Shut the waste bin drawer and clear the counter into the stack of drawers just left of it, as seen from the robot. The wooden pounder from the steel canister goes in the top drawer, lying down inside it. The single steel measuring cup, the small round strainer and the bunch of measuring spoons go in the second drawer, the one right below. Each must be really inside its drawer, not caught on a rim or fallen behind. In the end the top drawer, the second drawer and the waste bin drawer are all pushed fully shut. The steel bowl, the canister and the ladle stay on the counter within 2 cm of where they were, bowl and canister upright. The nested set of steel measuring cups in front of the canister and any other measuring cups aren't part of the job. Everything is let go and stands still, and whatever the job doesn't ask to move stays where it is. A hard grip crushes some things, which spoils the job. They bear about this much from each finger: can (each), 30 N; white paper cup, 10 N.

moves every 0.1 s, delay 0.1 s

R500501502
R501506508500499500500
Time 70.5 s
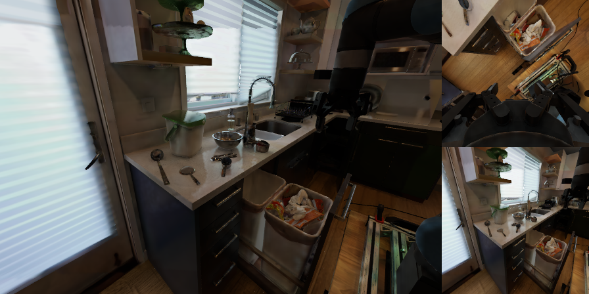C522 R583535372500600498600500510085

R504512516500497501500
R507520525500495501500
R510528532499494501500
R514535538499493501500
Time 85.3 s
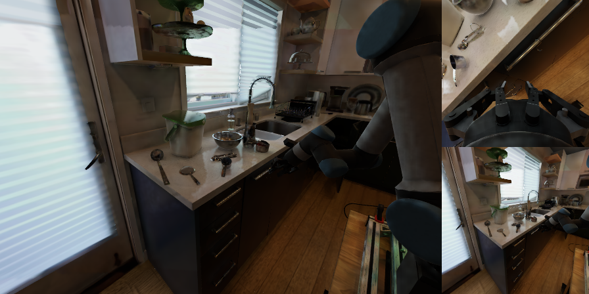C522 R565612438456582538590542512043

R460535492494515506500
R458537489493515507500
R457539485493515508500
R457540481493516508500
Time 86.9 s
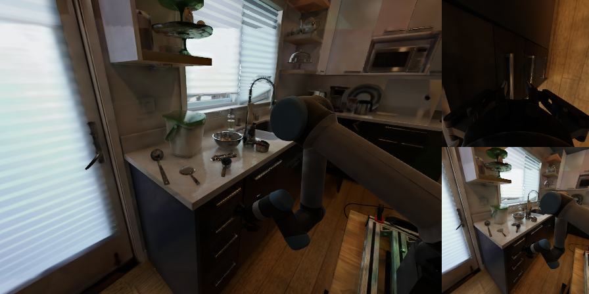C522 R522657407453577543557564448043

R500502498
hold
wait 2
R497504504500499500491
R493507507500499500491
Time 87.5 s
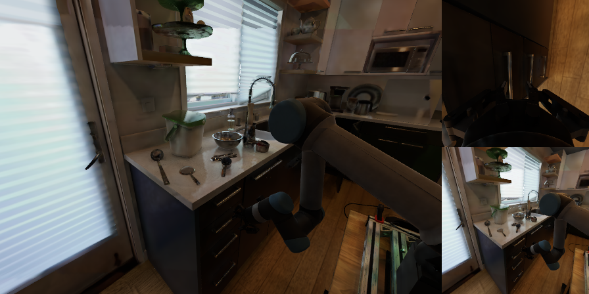C522 R522658407453577544557564448043

R490510509500500500491
R490510509
R491509508
R491509508
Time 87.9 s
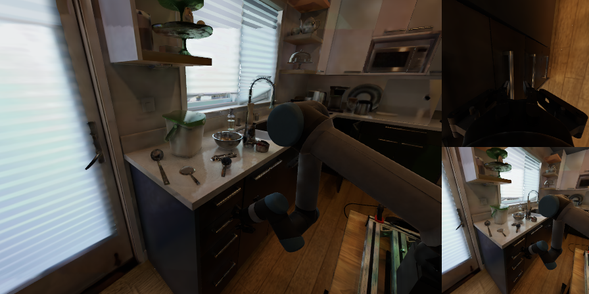C522 R518661410453577544556564448034

R491510508
R490511509
R490511508
R491509507
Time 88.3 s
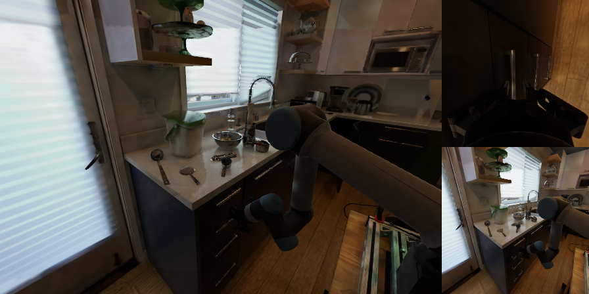C522 R515665414453577544556564448034

R494509505
R496510503
R499509501
R500506499
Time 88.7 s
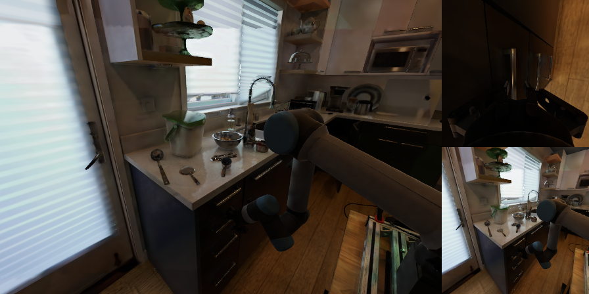C522 R513668415453577544556564448034

R502502498
R503501497
R504501496
R504501496
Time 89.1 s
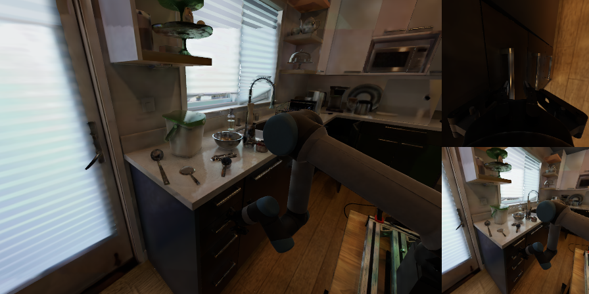C522 R514668414453577544556564448034

R505501496
R506501495
R508501493
R509502492
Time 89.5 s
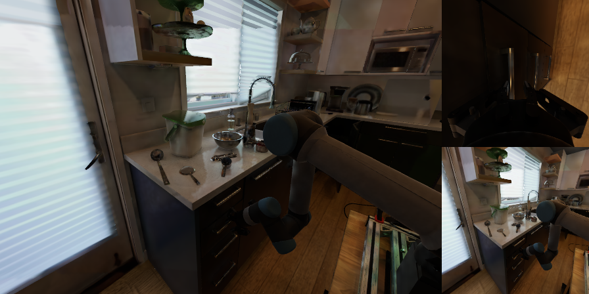C522 R515668413453576544556565448034

R511502490
R513502489498500498500
R514502487497500498500
R514502487497499497500
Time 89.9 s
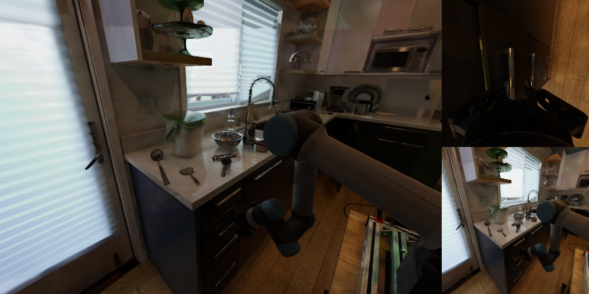C522 R519668410454577543557563448034

R514502487498500498500
R515502487498500497500
R515501487497500498500
R515501487497500497500
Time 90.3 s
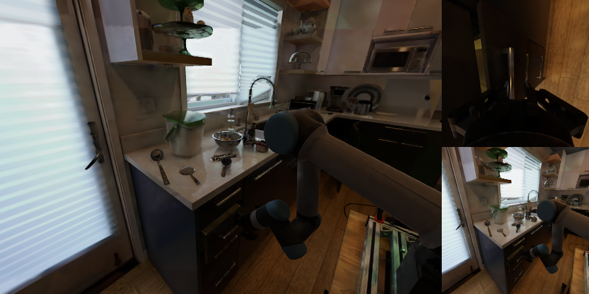C522 R523668405455579541559561447034

R514501488497500498500
R514501488498500497500
R514501488498500498500
R514501487498500497500
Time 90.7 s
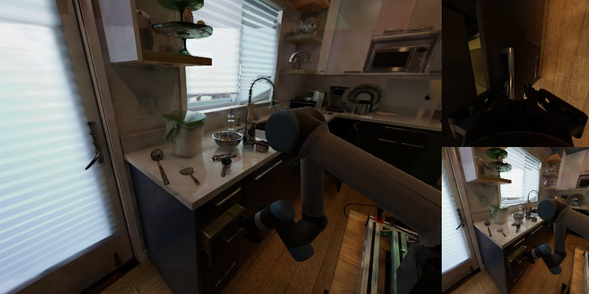C522 R528668401457581539560558445034

R514501488497500498500
R514501487497500497500
R514501488497500498500
R514500488498500497500
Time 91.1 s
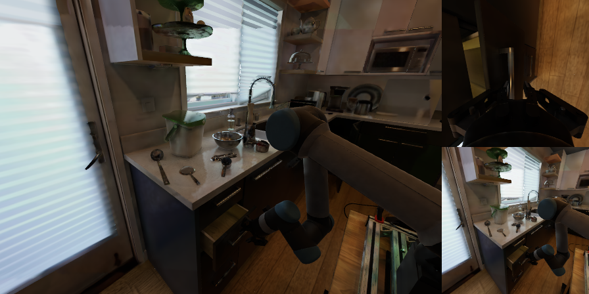C522 R532668397459583537562555444034

R514500488498500498500
R514500487498500497500
R513500488498500498500
R514500488498500498500
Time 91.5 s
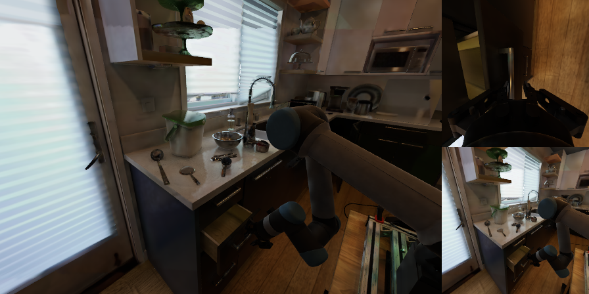C522 R537668393461585535563552443034

R514500488498500498500
R514500487498500497500
R514501487497500497500
R514500487497500498500
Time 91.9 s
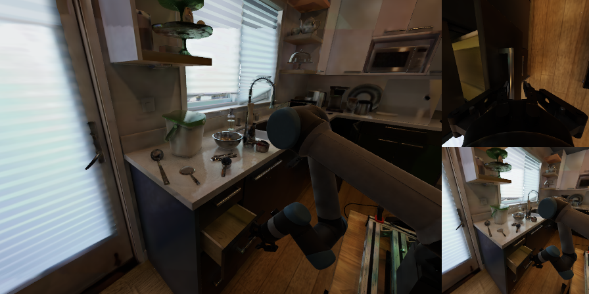C522 R541668389464587534564549442034

R513500488498500498500
R513500488498500498500
R514500488498500497500
R514500487497500498500
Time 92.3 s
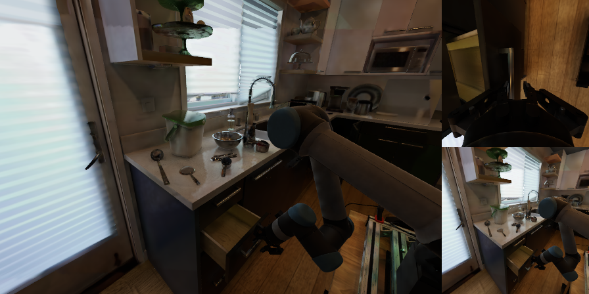C522 R545668385465588531565547441034

R514501487498500497500
R514501487498500498500
R514501487498500497500
R514501487497500498500
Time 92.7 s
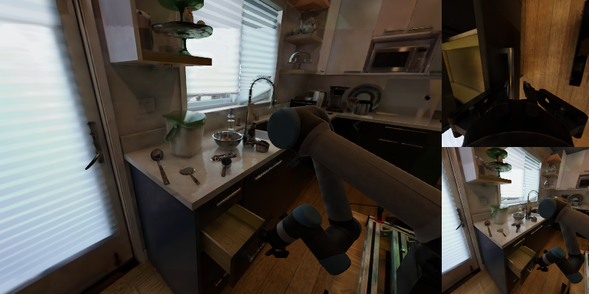C522 R550668381468590530567544440034

R514501487497500498500
R514500487498500498500
R514500487498501497500
R514500487498501497500
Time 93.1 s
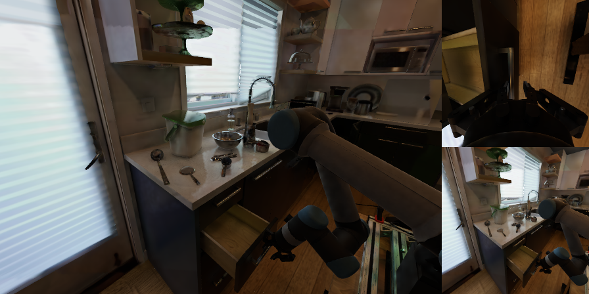C522 R554668377470591528568541439034

R514501486497500497500
R514501486497500498500
R514501487497500498500
R514500487498500498500
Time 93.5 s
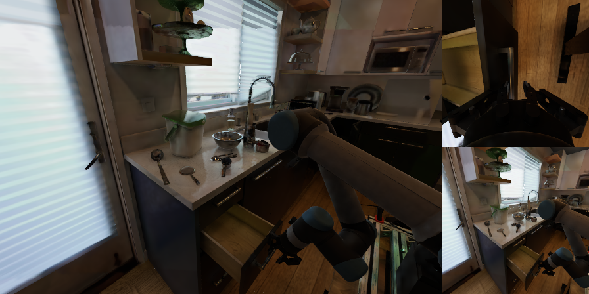C522 R559668373472593525568538437034

R514500487498500497500
R515501486498500497500
R515501487497500498500
R515501486497500498500
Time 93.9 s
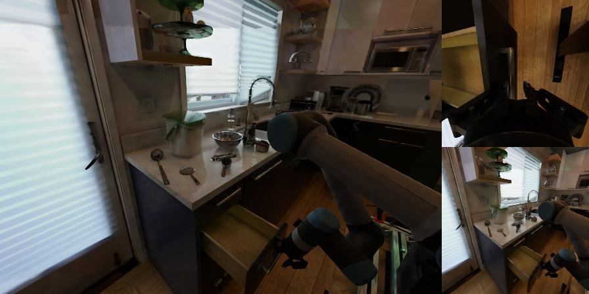C522 R563668369475594524569535437034

R514500487497500498500
R514500487498500497500
R514500487498500497500
R514500487498500497500
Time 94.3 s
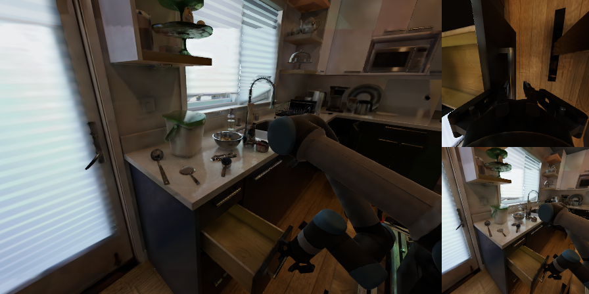C522 R568668365477595521570531436034

R510501490
R507501494
R503486497
R502470498
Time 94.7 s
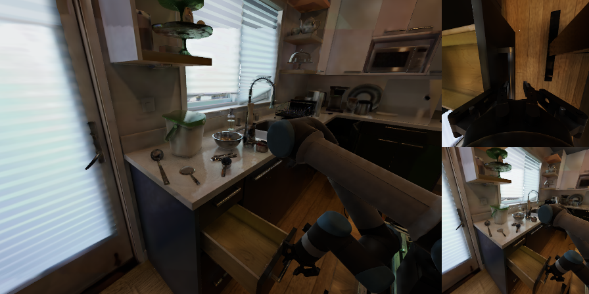C522 R570667363478595520571530436034

R499449499499492498500
R496441501499484496500
R490435504499478495500
R485436507500478494500
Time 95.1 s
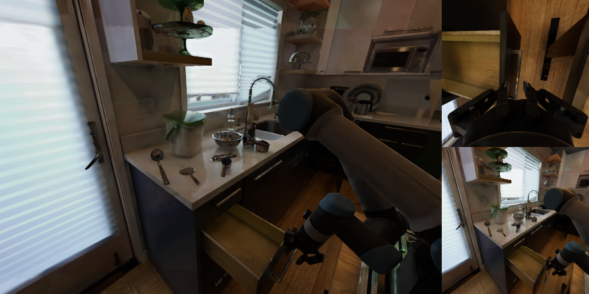C522 R569648363480597515581526447034

R479437509500478495500
R476438510500477495500
R471441512500477495500
R469443513500477495500
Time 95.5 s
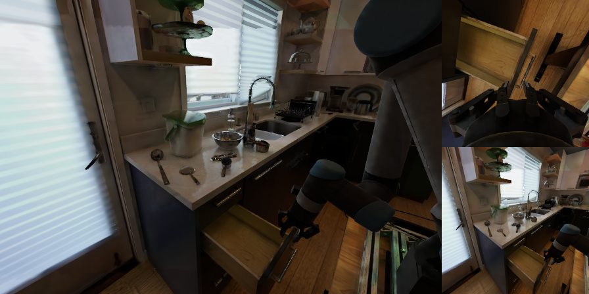C522 R561626366483598509594519473034

R466445514500478495500
R465445515500478495500
R462447516500477494500
R461448516500477495500
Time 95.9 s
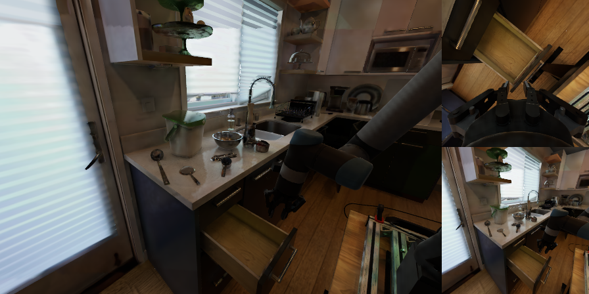C522 R548607371488599505599512500034

R475467510500485497500
R489484505500494499500
hold
hold
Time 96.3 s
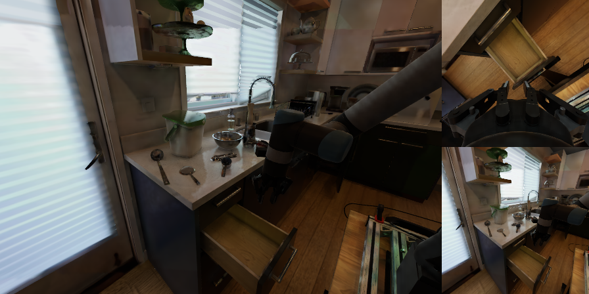C522 R542599374491600503599509512034

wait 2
R497499502
R490497509500498500500
R479495519500497499500
R468494530500495499500
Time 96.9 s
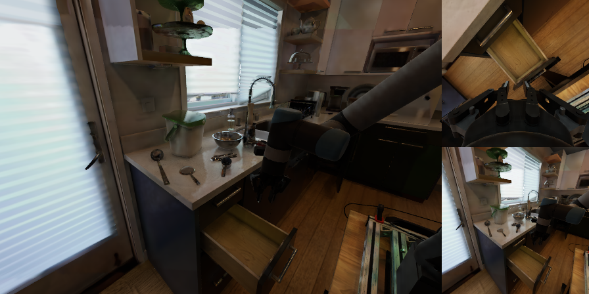C522 R539597377491600503599509514034

R458494537500494498500
R450494543500492498500
R444494547500492498500
R440495549500491498500
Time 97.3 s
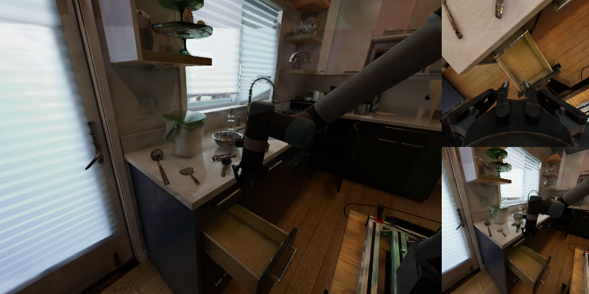C522 R521595391493600502597507523034

R437497549499491497500
R436500547499490497500
R437503544499490497500
R440505540500489498500
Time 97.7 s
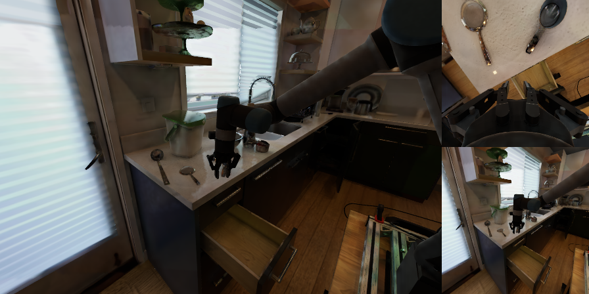C522 R498594409495600501594504534034

R444506535500490497500
R450508530500491497500
R456509524499492497500
R463510519499493498500
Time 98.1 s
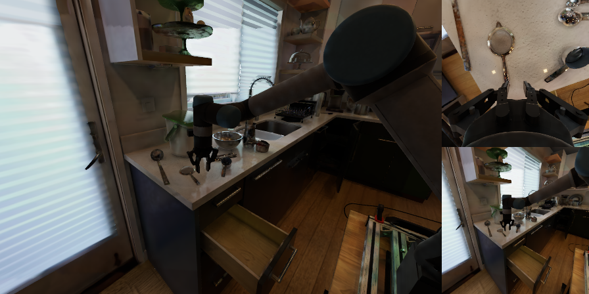C522 R479595420499600501589501545034

R470510514499494499500
R478508509500495499500
R487506505500497499500
R494504501
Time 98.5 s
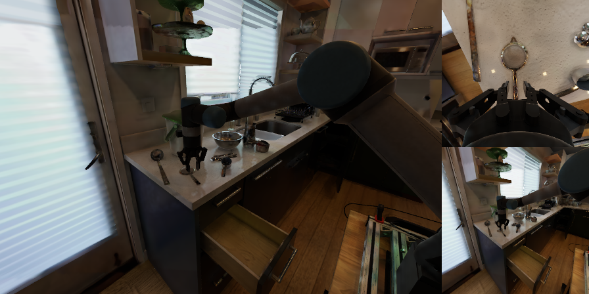C522 R470598425500600501586500550034

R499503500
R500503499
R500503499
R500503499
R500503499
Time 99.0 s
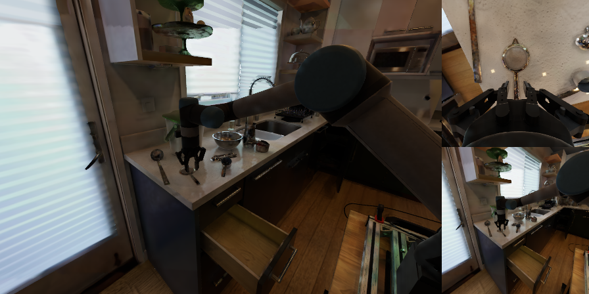C522 R470598425500600500586500550034

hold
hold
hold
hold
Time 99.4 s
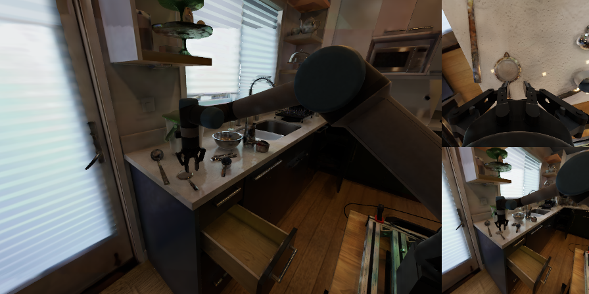C522 R470598425500600500586500550034

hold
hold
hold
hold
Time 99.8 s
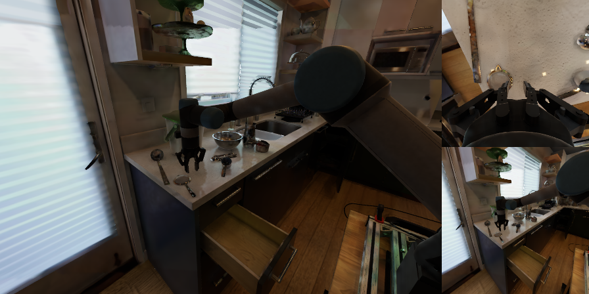C522 R470598425500600500586500550034

hold
R496499478
R491499438
R491498422
R495497449
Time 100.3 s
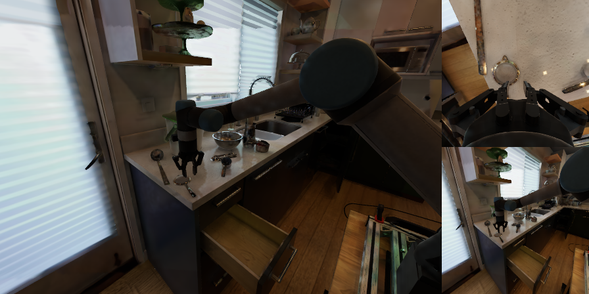C522 R468599407501600500586499550034

R498496485
R500496500
R500497501
R500497501
R499496501
R500497501
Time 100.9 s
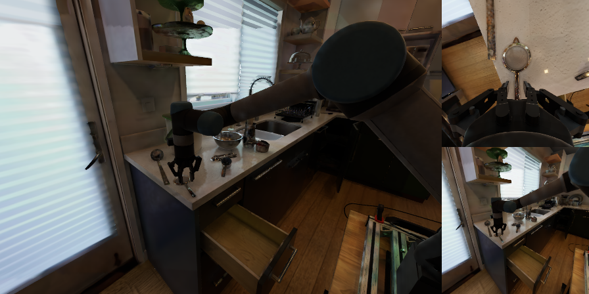C522 R467599403501600500586499550034

R500498501
hold
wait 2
R501507500500499500500
R501523499500498500500
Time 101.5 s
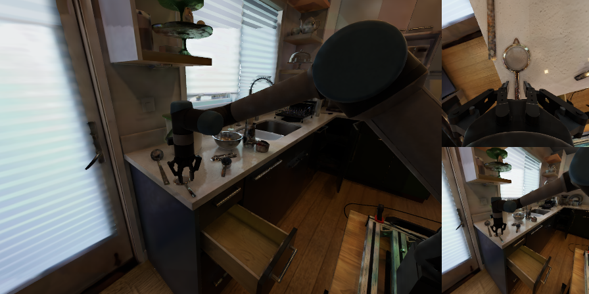C522 R467599404500600500586500551034

R502530499
R502523499
R502510499
R502505499
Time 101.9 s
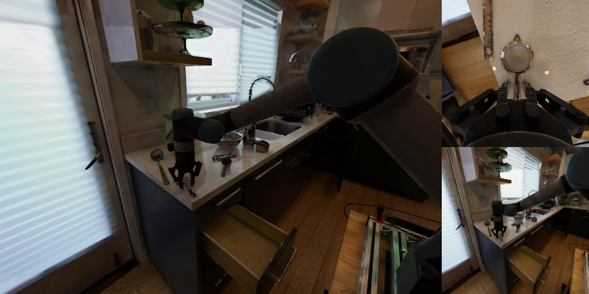C522 R467605403500600501586500552034

R502505499
R501504499
R500503500
hold
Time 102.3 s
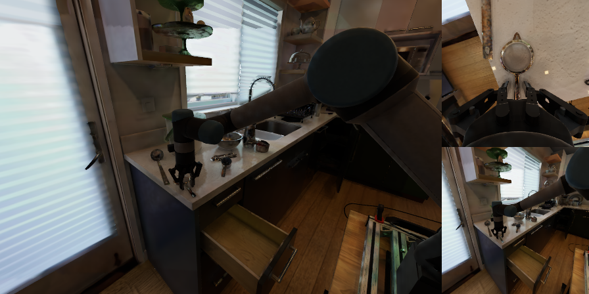C522 R468606403500600500585500552034

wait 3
R500499500
R500497500
R500497500
R500498500
R499497500
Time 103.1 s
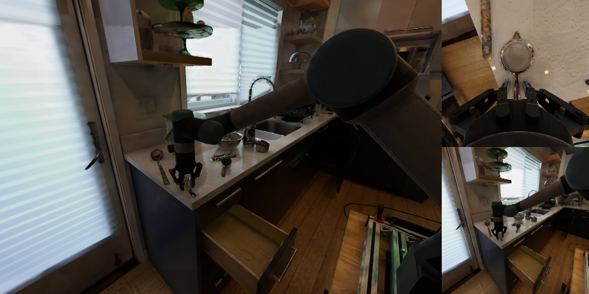C522 R468606403500600500585500552034

R499497500
R500498500
R500498501
R499498500
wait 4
R500499500500499500466
R500499500500499500466
R500500500500500500466
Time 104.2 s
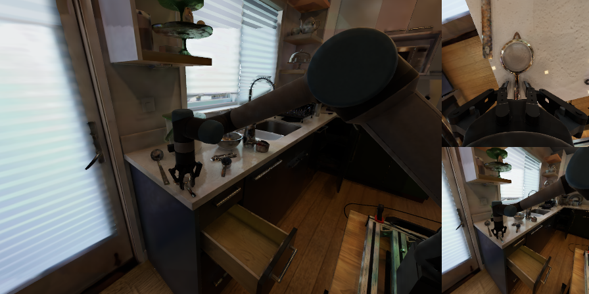C522 R468605403500600500585500553019

R500500500500500500481
R500500500500500500484
R500500500500500500484
R500500500500500500484
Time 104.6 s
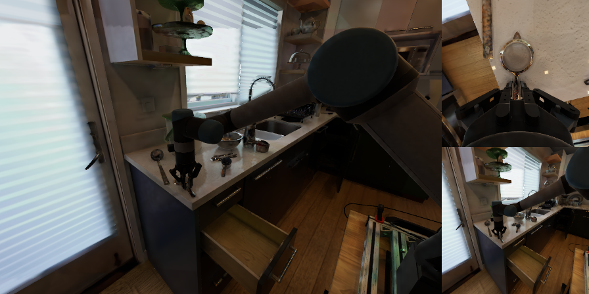C522 R468605403500600500585500552016

hold
hold
hold
hold
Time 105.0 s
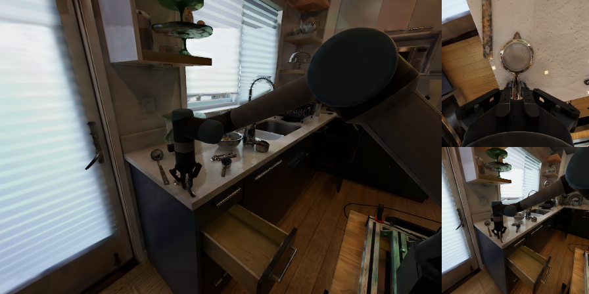C522 R468605403500600500585500552016

R507479498
R515458496
R528446492500509500490
R536451490500517500490
R544458488499523500490
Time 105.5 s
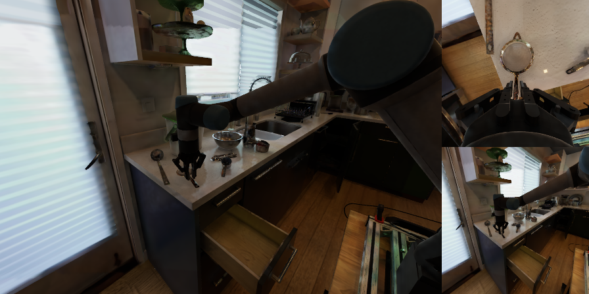C522 R476589401500600500590500544016

R547460487499523500490
R550464486500524500490
R551465486500524500490
R534480491500515500490
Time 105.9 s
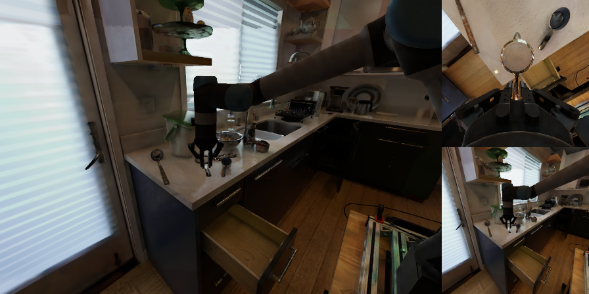C522 R493575396500600501599500516016

R515492496499506500490
R502502500
R502503500
R501503500
